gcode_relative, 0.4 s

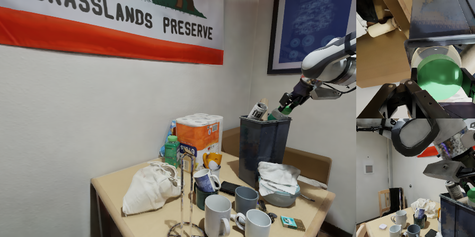R 600 -366 401, 54 -19 -82, 34 94 0, 60. Camera 268 577 526, 77 -61 -20, -62 -78 1

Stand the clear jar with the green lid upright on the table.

G91 G1 X-19.4 Y4.3 Z31.2 A0.0 B0.0 C0.0 S19.7
